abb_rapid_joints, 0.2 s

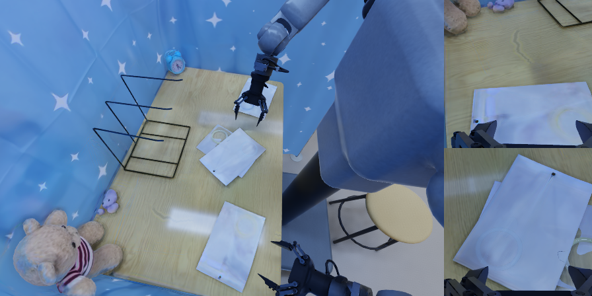R joints 43 0 -115 125 33 -20 -29, 272 -194 107, 13 50 -86, 98 -20 3, 89. L joints 143 -69 -58 -133 -18 3 20, 172 282 132, 73 -26 -63, -34 -94 0, 89. Camera 289 319 764, 8 -49 -87, -99 -16 0
T_ROB_R: MoveAbsJ [43.3,0.0,-115.2,125.3,32.8,-19.6,-29.0], vmax, fine, tool0;
T_ROB_R: g_MoveTo 89.4;
T_ROB_L: MoveAbsJ [142.8,-69.3,-57.8,-132.8,-17.8,3.2,19.5], vmax, fine, tool0;
T_ROB_L: g_MoveTo 89.4;

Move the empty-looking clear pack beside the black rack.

T_ROB_R: MoveAbsJ [35.7,19.3,-116.4,127.1,42.8,-25.8,-11.4], vmax, fine, tool0;
T_ROB_L: MoveAbsJ [147.2,-69.3,-59.2,-129.6,-16.7,0.8,21.8], vmax, fine, tool0;
